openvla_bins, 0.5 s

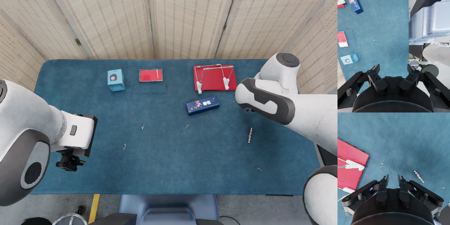R 354 -35 852, 0 38 93, 50 80 -33, 30. L -249 101 549, 1 37 93, -8 93 -37, 85. Camera 866, 0 -38 -92

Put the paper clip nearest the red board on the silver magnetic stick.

123 114 145 128 138 152 91 128 128 128 128 128 128 255
